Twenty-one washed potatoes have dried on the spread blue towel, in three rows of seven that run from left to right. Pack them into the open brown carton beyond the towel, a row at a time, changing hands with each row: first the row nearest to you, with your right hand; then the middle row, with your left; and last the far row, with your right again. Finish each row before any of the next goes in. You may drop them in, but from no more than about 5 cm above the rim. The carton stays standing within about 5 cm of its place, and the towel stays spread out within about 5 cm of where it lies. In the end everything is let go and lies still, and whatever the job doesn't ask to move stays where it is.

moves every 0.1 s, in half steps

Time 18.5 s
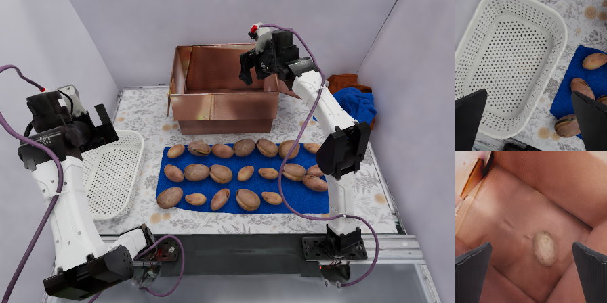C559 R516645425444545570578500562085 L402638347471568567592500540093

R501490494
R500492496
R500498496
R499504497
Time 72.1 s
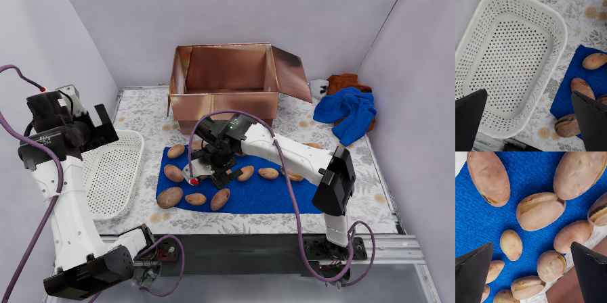C559 R489676339469595495436483575082 L402638347471568567592501540093

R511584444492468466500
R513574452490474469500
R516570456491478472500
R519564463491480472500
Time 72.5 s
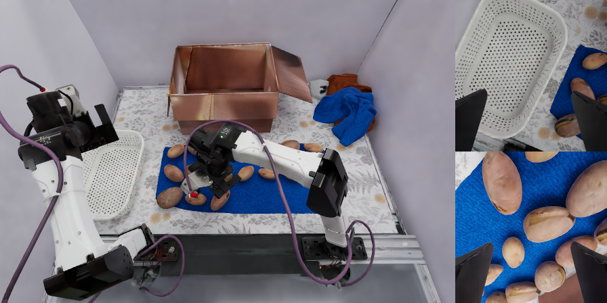C559 R487681334476597492427487567082 L402638347471568567592501540093

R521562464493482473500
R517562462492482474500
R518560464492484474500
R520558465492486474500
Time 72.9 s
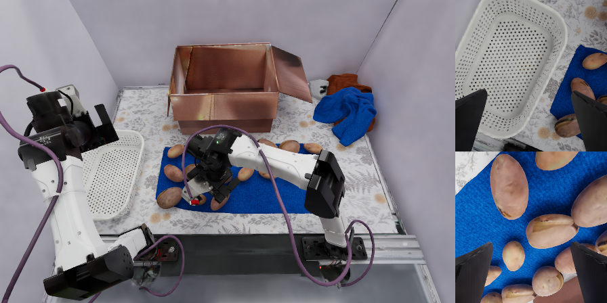C559 R487684331480597491422490562082 L402638347471568567592501540093

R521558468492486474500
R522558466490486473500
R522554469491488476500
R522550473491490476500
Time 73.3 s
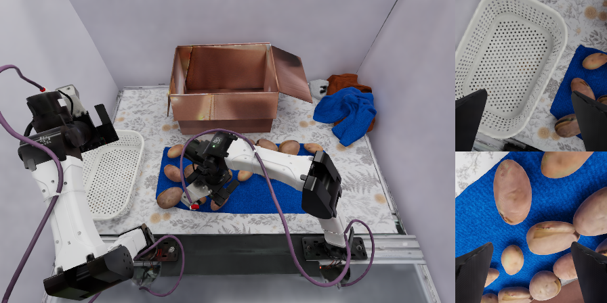C559 R486686330482598490420491559082 L402638347471568567592501540093

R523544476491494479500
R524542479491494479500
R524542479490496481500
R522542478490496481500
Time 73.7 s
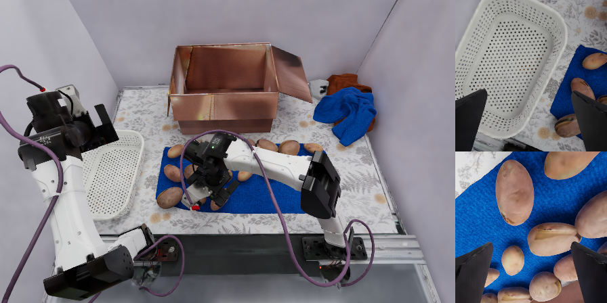C559 R487687329485598489419494558082 L402638347471568567592501540093

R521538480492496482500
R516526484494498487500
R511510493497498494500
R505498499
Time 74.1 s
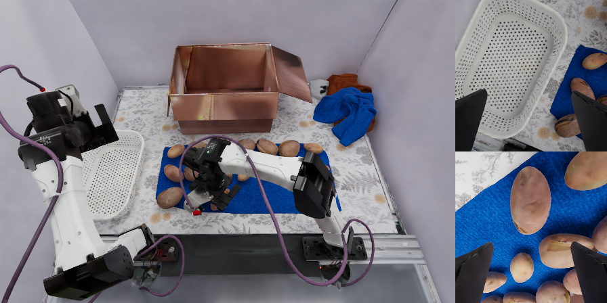C559 R489692327492599486417502556082 L402638347471568567592501540093

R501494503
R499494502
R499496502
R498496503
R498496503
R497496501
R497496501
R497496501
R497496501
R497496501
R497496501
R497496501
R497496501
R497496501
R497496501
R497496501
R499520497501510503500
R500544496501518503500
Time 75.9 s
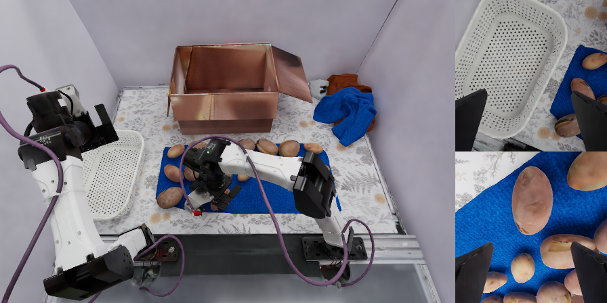C559 R490693326493599486418502557082 L402638347471568567592501540093

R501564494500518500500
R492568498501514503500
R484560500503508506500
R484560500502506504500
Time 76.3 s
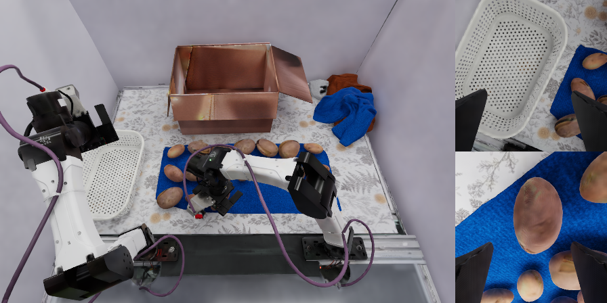C559 R491702326492599486421502561082 L402638347471568567592501540093

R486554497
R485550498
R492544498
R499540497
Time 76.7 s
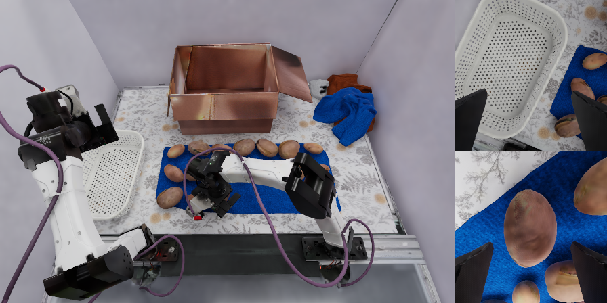C559 R489705326489599487421499562082 L402638347471568567592501540093

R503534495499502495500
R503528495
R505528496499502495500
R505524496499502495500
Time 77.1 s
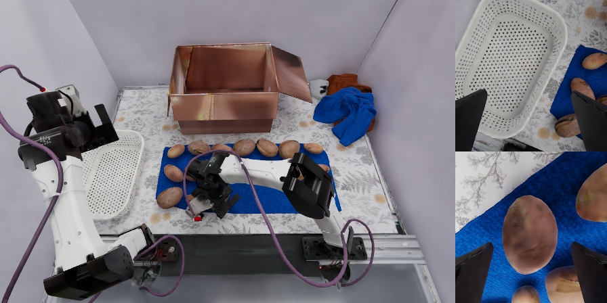C559 R489708326490599487421500562082 L402638347471568567592501540093

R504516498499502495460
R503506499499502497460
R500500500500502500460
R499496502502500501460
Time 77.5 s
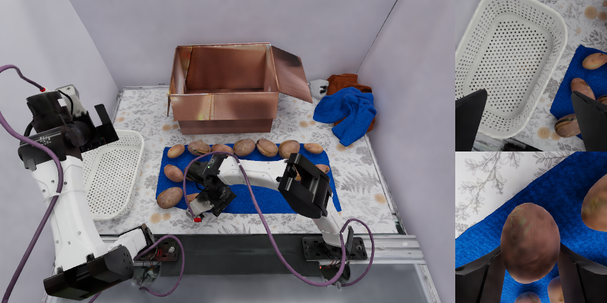C559 R489710326491599486422501563048 L402638347471568567592501540093

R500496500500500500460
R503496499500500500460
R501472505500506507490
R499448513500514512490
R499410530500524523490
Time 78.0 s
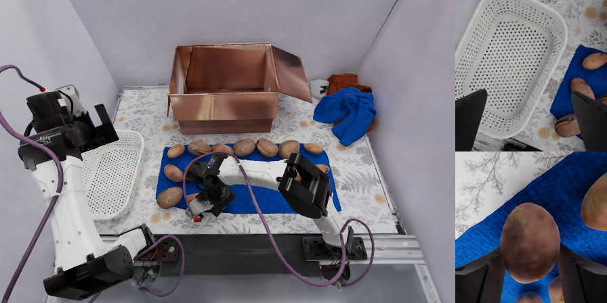C559 R489709326490599487423501564048 L402638347471568567592501540093

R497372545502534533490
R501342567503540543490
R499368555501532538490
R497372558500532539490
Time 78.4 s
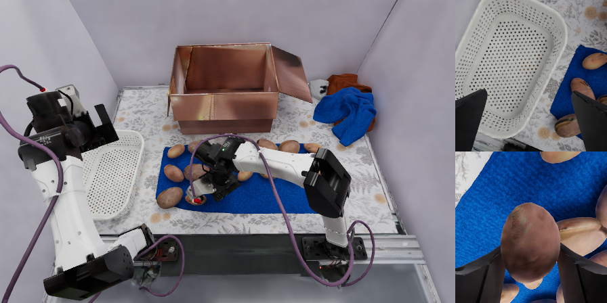C559 R491694334476597492436490576048 L402638347471568567592501540093

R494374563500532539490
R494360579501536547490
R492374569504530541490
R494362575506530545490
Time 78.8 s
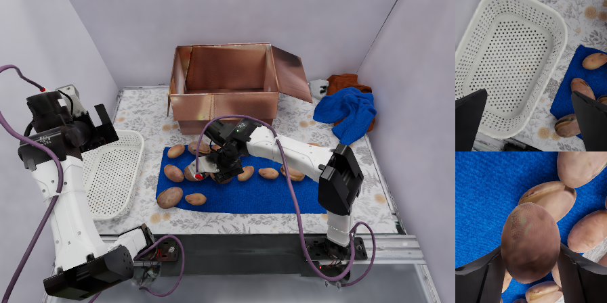C559 R493683344464593498452483586048 L402638347471568567592501540093

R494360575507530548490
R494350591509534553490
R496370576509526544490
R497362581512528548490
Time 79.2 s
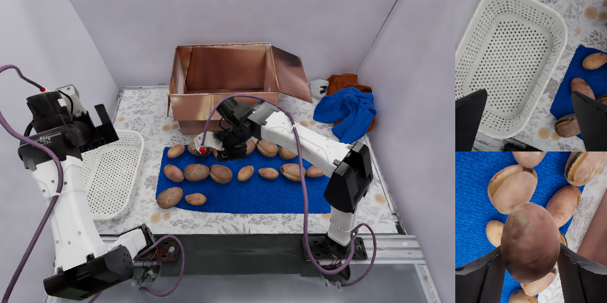C559 R496671355453588506469477592048 L402638347471568567592501540093

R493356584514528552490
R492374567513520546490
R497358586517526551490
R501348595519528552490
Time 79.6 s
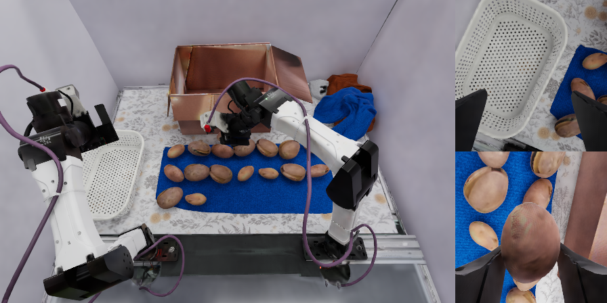C559 R498662365444582514485474595048 L402638347471568567592501540093

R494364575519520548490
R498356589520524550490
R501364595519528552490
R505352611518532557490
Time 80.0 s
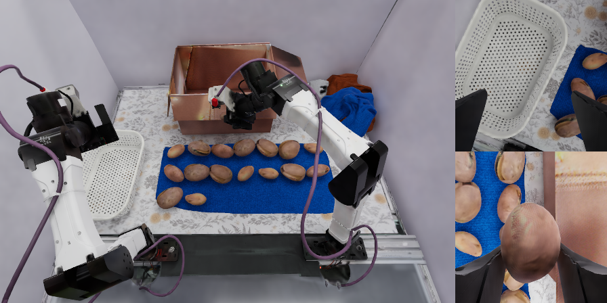C559 R501650376435571526504469595048 L402638347471568567592501540093

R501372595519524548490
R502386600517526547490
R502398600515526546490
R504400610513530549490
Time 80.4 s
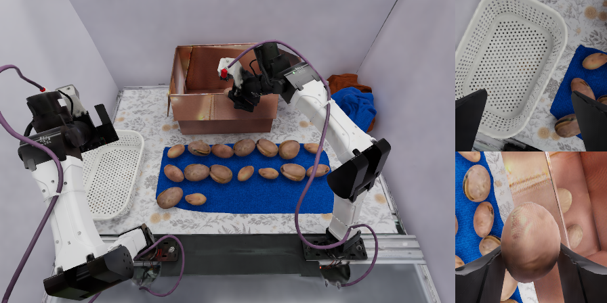C559 R503640389430560538524470592048 L402638347471568567592501540093

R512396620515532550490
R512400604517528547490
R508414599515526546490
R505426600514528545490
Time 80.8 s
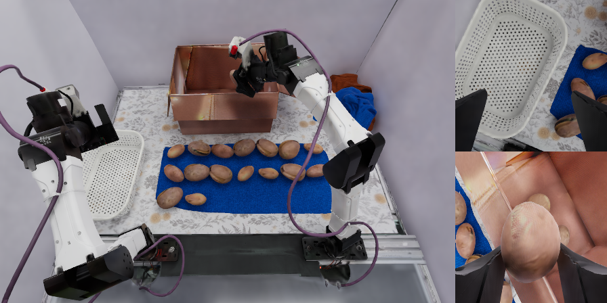C559 R506638402430551549544477587048 L402638347471568567592501540093

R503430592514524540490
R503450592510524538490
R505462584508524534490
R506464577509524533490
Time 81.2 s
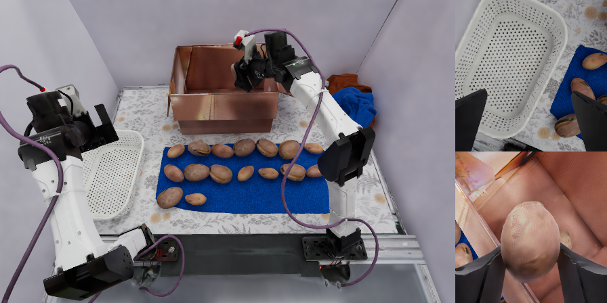C559 R506642412431547554556488582048 L402638347471568567592501540093

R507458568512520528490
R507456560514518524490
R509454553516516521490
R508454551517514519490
